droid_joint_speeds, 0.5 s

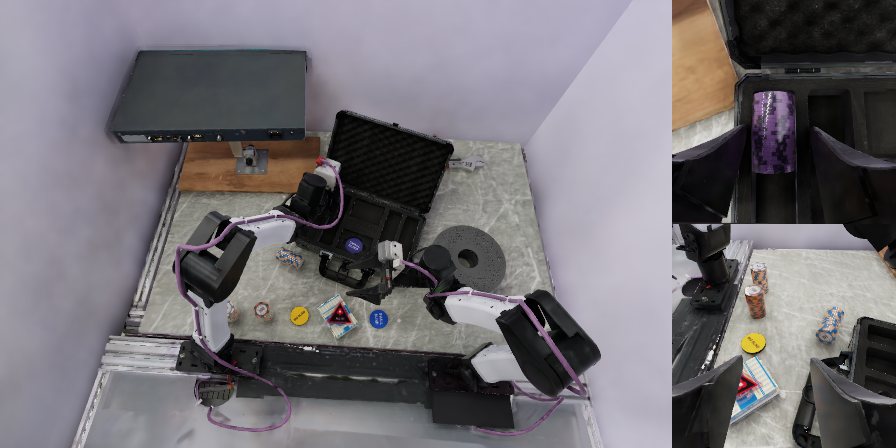R joints 35 85 21 59 -57 -4, 182 -4 155, -4 100 -5, 100 4 0, 61. L joints -29 111 61 17 -9 -5, 450 81 71, 80 -27 -53, -33 -95 -1, 61. Camera -86 30 956, 46 1 -89, 6 -100 2

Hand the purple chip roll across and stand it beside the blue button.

[0.00, 0.00, 0.00, 0.00, 0.00, 0.00, 0.29, 0.00, 0.00, -0.01, 0.02, 0.00, -0.01, 0.71]
